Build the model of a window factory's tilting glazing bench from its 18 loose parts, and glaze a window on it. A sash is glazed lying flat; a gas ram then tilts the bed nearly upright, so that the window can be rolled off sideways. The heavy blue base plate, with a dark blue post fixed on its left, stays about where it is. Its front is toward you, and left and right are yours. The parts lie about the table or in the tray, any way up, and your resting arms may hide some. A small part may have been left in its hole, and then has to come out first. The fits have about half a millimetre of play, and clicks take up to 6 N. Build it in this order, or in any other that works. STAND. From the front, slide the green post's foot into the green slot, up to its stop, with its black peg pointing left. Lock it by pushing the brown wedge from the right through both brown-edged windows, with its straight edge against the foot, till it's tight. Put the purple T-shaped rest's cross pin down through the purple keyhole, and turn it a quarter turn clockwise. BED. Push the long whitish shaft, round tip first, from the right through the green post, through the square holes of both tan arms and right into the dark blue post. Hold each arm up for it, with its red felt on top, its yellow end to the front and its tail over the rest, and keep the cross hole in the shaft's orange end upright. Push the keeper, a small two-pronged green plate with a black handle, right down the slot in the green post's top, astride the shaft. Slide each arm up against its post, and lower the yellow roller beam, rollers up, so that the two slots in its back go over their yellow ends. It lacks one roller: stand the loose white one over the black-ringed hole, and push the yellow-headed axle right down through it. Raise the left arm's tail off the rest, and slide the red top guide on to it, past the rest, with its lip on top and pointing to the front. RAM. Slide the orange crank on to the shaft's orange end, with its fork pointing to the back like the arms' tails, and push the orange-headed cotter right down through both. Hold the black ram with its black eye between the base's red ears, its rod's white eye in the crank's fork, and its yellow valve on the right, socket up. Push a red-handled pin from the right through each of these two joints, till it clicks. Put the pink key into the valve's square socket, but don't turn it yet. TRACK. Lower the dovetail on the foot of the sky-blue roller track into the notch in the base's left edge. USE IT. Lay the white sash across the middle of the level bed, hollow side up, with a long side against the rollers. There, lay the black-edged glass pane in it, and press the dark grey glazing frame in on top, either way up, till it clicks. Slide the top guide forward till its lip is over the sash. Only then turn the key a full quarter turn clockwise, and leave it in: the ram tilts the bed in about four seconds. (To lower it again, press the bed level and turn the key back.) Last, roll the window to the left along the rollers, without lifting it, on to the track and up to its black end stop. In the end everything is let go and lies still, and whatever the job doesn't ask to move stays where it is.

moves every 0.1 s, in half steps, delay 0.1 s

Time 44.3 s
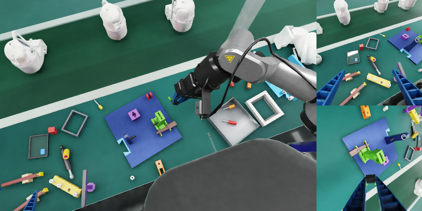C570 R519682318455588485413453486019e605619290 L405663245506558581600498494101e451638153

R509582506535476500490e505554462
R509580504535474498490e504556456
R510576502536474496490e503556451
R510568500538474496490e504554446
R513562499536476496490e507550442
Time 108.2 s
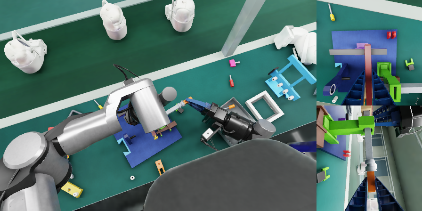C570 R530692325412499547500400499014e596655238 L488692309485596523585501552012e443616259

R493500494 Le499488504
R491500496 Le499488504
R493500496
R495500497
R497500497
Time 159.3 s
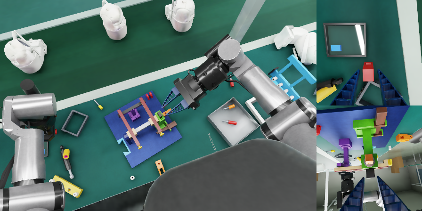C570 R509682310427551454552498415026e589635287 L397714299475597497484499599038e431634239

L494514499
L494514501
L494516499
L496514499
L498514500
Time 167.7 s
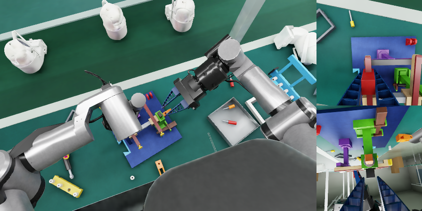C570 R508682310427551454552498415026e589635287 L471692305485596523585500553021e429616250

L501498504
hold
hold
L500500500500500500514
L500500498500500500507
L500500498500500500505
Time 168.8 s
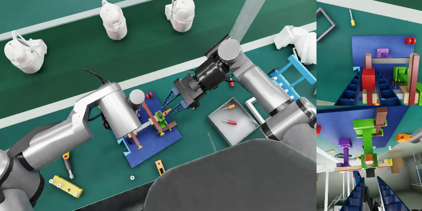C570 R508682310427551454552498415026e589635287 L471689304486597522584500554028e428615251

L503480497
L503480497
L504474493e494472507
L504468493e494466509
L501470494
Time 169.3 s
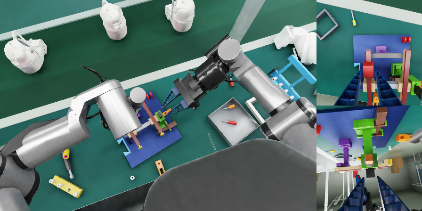C570 R508682310427551454552498415026e589635287 L472683303486597522584500554028e427611252

L501482494
L500492498
hold
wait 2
L484496496e488498491
L447488488499498498500e459494464
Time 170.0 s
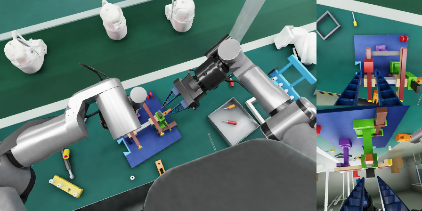C570 R508682310427551454552498415026e589635287 L472680302486597522585500553028e425608251

L402476473497498495500e428486430
L372466460e413476404
L368460451502498500500e418468393
L388464450e438466404
L429476463501500502500e463476436
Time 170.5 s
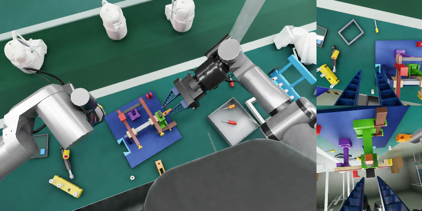C570 R508682310427551454552498415026e589635287 L446672294487597521585499553028e410603234

L471490485e487490475
L497500497
hold
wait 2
R500496500e502500500
R497484495e508498500
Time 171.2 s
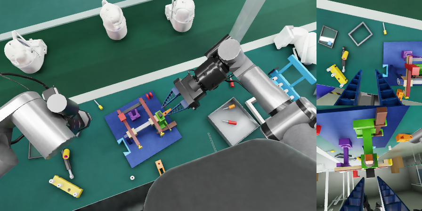C570 R508682310427551454552498415026e589635287 L439670291486597522585500553028e406600227

R494466488500500498500e517496498
R490452479501498494500e523494497
R491442469501498494500e528492496
R491438459501498494500e532490495
R496440448502496492500e532490493
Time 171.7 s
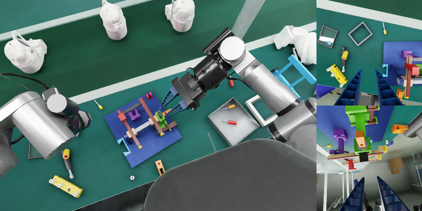C570 R507671304430554453552495415026e594633286 L439670291486597522585500553028e406600227

R497442440502494492500e530488495
R502450437502496492500e530488495
R504458439499496494500e526490494
R505470450499496494500e520492494
R503482470e511496496
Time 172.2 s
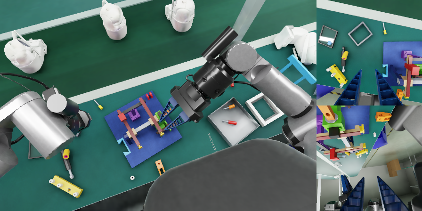C570 R507659290435558451555490417026e601631284 L439670291486597522585500553028e406600227

R501492488e507498497
hold
hold
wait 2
R500508498500500498500e498502500
R500526492502500492500e497506497
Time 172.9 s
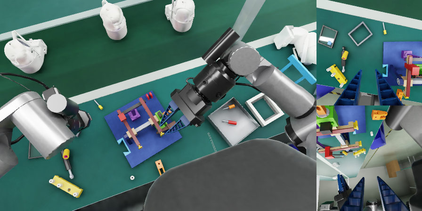C570 R507657287436559451555490417026e602630284 L439670291486597522585500553028e406600227

R503552480502500482500e493510496
R503574468503500476500e487516493
R505590460505500470500e484522490
R508598457508500467500e480524489
R509600453510498465500e478526487
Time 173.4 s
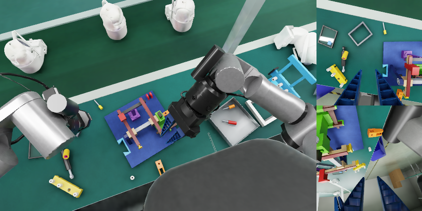C570 R508674282449573455550483415026e600634282 L439670291486597522585500553028e406600227

R510598449514500466500e477528484
R509592451517500471500e480528481
R507582452520500476500e480528479
R502572455521502478500e478528479
R495558458520502484500e476526480
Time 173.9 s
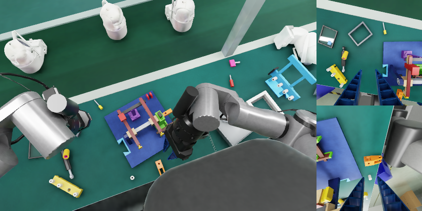C570 R510698272470590469543484411026e595640278 L439670291486597522585500553028e406600227

R490544463521502488500e478524481
R487532468520504492500e480520481
R484520470517502498500e484518482
R485512476514502501500e489514485
R488508481510502502500e490510490
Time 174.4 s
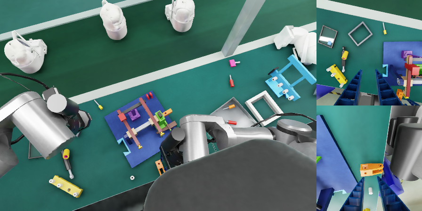C570 R508707265476596487538497407026e590645274 L439670291486597522585500553028e406600227

R491504486e493506494
R496500493e495504497
hold
hold
hold
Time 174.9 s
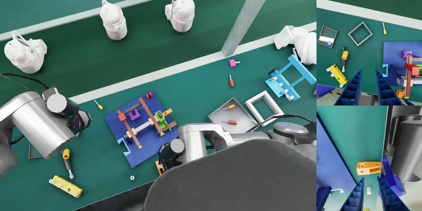C570 R506708263475596490537500407026e589646272 L439670291486597522585500553028e406600227

hold
R500500502502500500540
R500500500502500500540
R500500498500500498538
R500502498500500498519
R498500500500500500507
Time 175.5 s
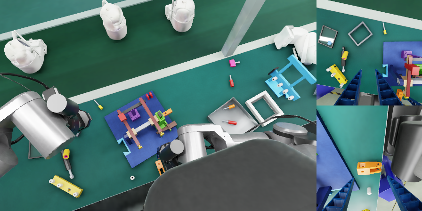C570 R506708263476597491537501407072e589647272 L439670291486597522585500553028e406600227

hold
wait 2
R498506501501500494500
R496510499505500487500
R492512498506500485500
R491510496505498487500
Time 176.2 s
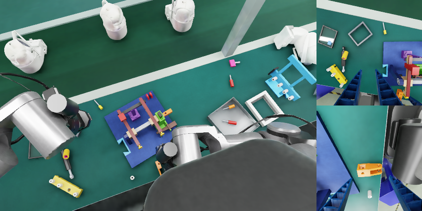C570 R506709263481598493537500407076e584647273 L439670291486597522585500553028e406600227

R492512498508500485500e454492522
R492512498506500485500e451488528
R494510501506496485500
R494510499508498485500
R493516496505498487500
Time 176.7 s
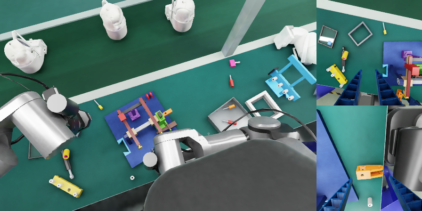C570 R504712263494600498537500407076e573646277 L439670291486597522585500553028e406600227

R495520497504498491500e466484521
R498520500e482480527
R501518506
R503518505
R502512500
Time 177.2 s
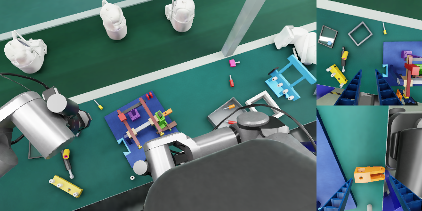C570 R503717262499600500538500407076e567644279 L439670291486597522585500553028e406600227

R502512499e497490514
R500514498e496488516
R503510505
R501504502
hold
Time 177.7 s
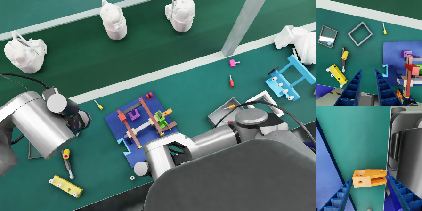C570 R503719262499600500538501407076e567643281 L439670291486597522585500553028e406600227

R502500500500500500460
R500500500498500500460
R500500500498500500460
R500500500500500500460
R500500500500500500460
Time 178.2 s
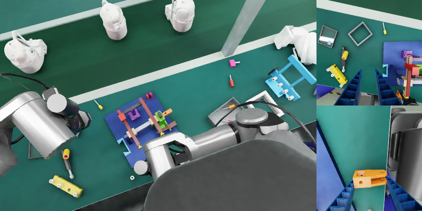C570 R504719262500600500538500407060e567643281 L439670291486597522585500553028e406600227

R500500500500500500460
R500488500
R500476500
R500480502
R500480502e495480521
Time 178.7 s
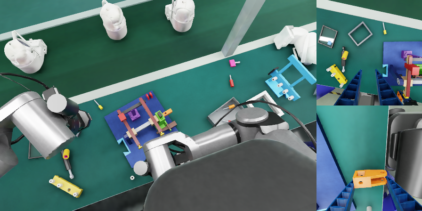C570 R504717262500600500538500407060e567642282 L439670291486597522585500553028e406600227

R501474502e492476527
R499482506
R501494504
hold
hold
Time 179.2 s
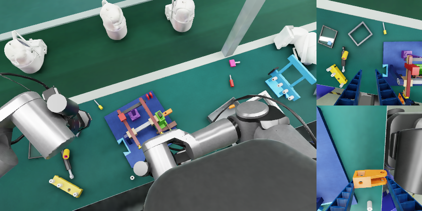C570 R503714262499600500538500407060e565638285 L439670291486597522585500553028e406600227

hold
R498486501e496490509
R491454504500502502490e487468530
R484416509499502504490e478438550
R488392509e471414561
R496388509e470404559
R506404508506494499490e477412546
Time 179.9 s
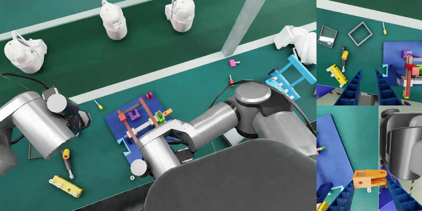C570 R502697261499600497536498407060e562628294 L439670291486597522585500553028e406600227

R509436506506496499490e484440527
R501472504e493472511
R499494504
hold
hold
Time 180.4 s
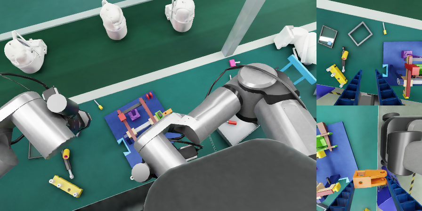C570 R504686262499600500537500407060e559616299 L439670291486597522585500553028e406600227

hold
R497500503e502498500
R487498513503502507490e505496503
R471496526507504514490e511492507
R458492542510504521490e515486508
R449486554512504527490e520482511
R439476568517504533490e524478512
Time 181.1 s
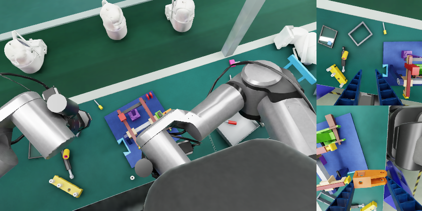C570 R497685269488599505534509407060e561614301 L439670291486597522585500553028e406600227

R431464576521504536490e526474512
R425450583524502540490e528472513
R422434589527498545490e534468512
R424416587530494548490e539464511
R429398584534490549490e540462511
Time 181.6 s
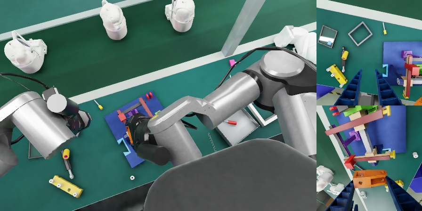C570 R477672289453585524525539411060e569607304 L439670291486597522585500553028e406600227

R435384575536486547490e543460508
R442372563539480546490e544458506
R453362545541476544490e547456503
R465358527544472541490e547456501
R478362505545468535490e548458497
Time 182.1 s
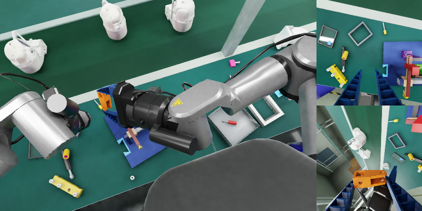C570 R462640305418546535514575435060e580597305 L439670291486597522585500553028e406600227

R489370487547466529490e548458495
R501384469550464524490e547458490
R510402455551462518490e548458488
R520424447551464512490e546462486
R527442445550464507490e545464484
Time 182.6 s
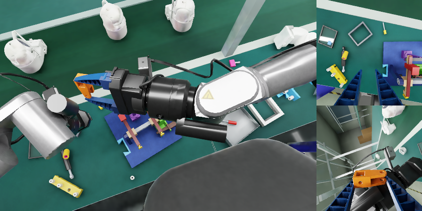C570 R460610298402512517508597478060e592587303 L439670291486597522585500553028e406600227

R532462442549466503490e543466481
R535482446546470498490e539468480
R536498451545472494490e536472479
R538508461541476491490e534476479
R538514470537480490490e531480481
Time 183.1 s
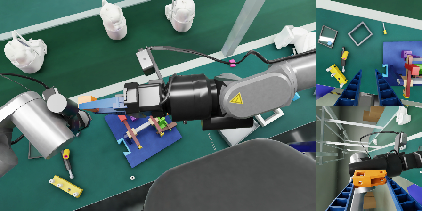C570 R469604284401511492509597522060e602579299 L439670291486597522585500553028e406600227

R534518477533484491490e527482482
R528520484529488490490e520484484
R525520489523490491490e517488488
R518512492514494493490e512494491
R511506496509496498490e508496494
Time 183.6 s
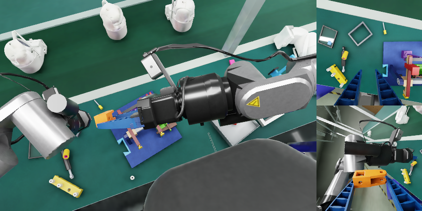C570 R476609279404522485513587547060e608576295 L439670291486597522585500553028e406600227

R505502497e502500499
hold
hold
hold
hold
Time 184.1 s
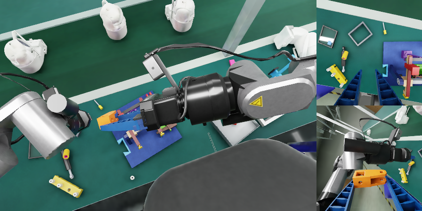C570 R477609279404523484512586550060e608576294 L439670291486597522585500553028e406600227

R500506500502500499490e496494501
R500522500512494494490e493496504
R502542499523486489490e488502507
R508564500533480483490e483506512
R515586506540474478490e478510513
R521604515547468474490e474514516
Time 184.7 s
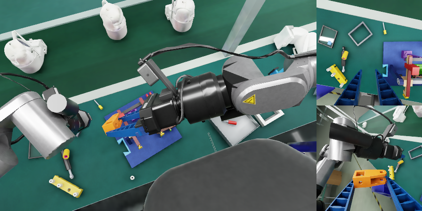C570 R479620279409536479513573567060e606576296 L439670291486597522585500553028e406600227

R531618524550464470490e471518520
R545626535553460465490e469518519
R559632548554456461490e467520519
R568630561555454459490e465520519
R580624570549454456490e465522517
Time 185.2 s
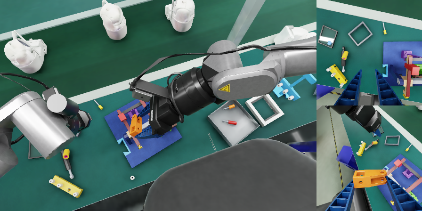C570 R491651288435572477498529596060e599580300 L439670291486597522585500553028e406600227

R590610574545454455490e466522515
R595596579541456454490e468520513
R595578577535460455490e469520511
R590560574528464457490e471520510
R579544566521470462490e473518508
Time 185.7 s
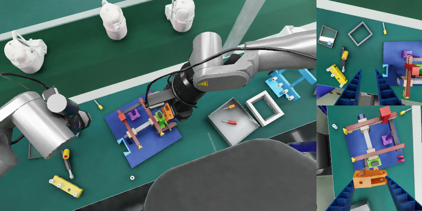C570 R515676308477597492463499593060e591585303 L439670291486597522585500553028e406600227

R566532552516476467490e476514507
R549520538512482476490e483510504
R528510521506490485490e489506502
R511504507501498494490e494504501
hold
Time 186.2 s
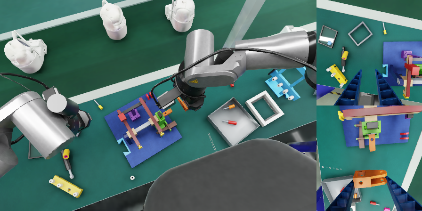C570 R528681319500600501448499585060e586588305 L439670291486597522585500553028e406600227

hold
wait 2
R487516505e487514503
R461550516e460546505
R445578516e439572504
R454570504e449564500
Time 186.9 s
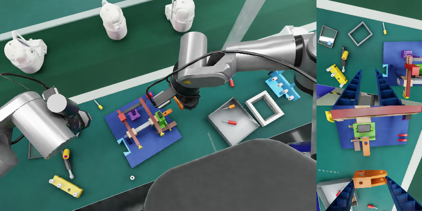C570 R523688322500600502448499585060e582593305 L439670291486597522585500553028e406600227

R478536497e476532498
R494508499
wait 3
R496500499
R495500497
R493500496
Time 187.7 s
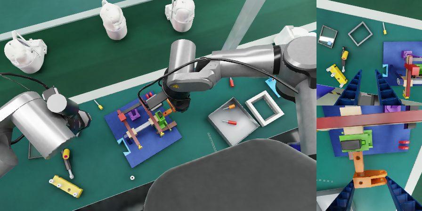C570 R519694321500600501448500585060e577600305 L439670291486597522585500553028e406600227

R495498497
R495498497
R495498497
R495498497e489486502
R495498497e489486502
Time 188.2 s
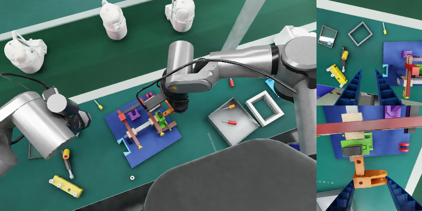C570 R518694320500600501448500586060e576600305 L439670291486597522585500553028e406600227

R494500499
R493500496
R497500497
hold
hold
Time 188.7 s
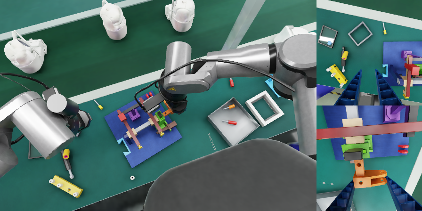C570 R516694320500600501448499585060e574598306 L439670291486597522585500553028e406600227

hold
R495500497
R489500493
R489500493
R491500494
R491500496
R489500495
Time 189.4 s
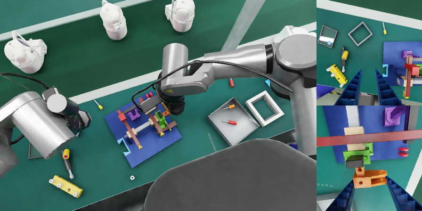C570 R514694318500600501448499585060e572598306 L439670291486597522585500553028e406600227

R493500496
R493500496
R495500497e489490502
R495500497e489488502
R495500497
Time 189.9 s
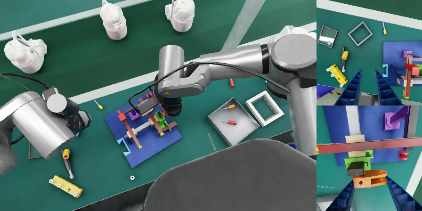C570 R512694317500600501448499585060e570598306 L439670291486597522585500553028e406600227

R493500496
R493500496
R495500497
R495500497
R495500497
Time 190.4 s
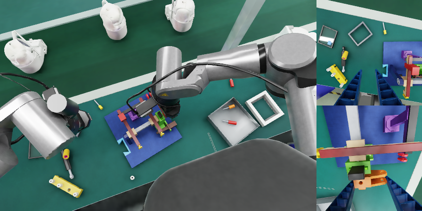C570 R511694316500600501448499585060e569597306 L439670291486597522585500553028e406600227

R495500497
R495500497
R495500497
R495500497
R497500497
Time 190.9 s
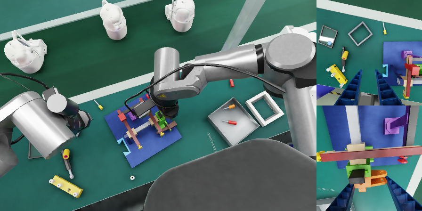C570 R510694316500600501448499585060e568598306 L439670291486597522585500553028e406600227

hold
hold
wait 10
R498500500500500500514
R500500500500500500507
R500500500500500500505
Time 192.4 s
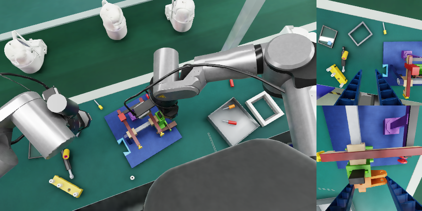C570 R509694315500600501448499585064e567598306 L439670291486597522585500553028e406600227

R505500503
R505488503
R503476503
R499474504
R500474502
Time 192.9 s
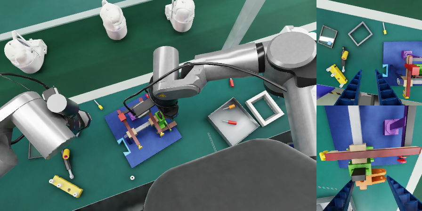C570 R509692315500600501448500585067e568596306 L439670291486597522585500553028e406600227

R501472502
R501476502
R501488502e500482502
R502496500e498486501
R503498505
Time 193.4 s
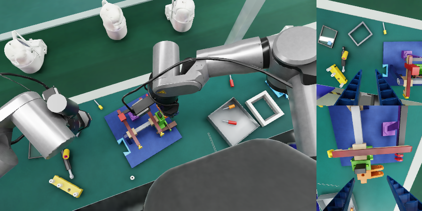C570 R509687315500600501448500585067e569593306 L439670291486597522585500553028e406600227

hold
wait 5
R510504500497502503500e518508500
R539508507490508510500e564526498
R582512519484514515500e615542490
R618512531487520513500e642544473
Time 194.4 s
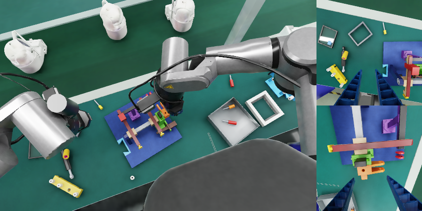C570 R514687317495600497450501587067e576595305 L439670291486597522585500553028e406600227

R628510532494520509500e634532463
R595506522497514505500e592516468
R546504506498506501500e540506485
R509502498
hold
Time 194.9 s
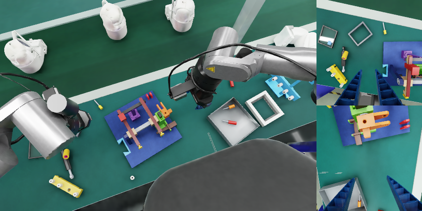C570 R535689323489599493460502592067e599600300 L439670291486597522585500553028e406600227

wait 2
R508506500500502500500e507504496
R535522508500504500500e526514485
R576542520502508499500e550524470
R616558523503512497500e568530456
R645564519504512493500e576528446
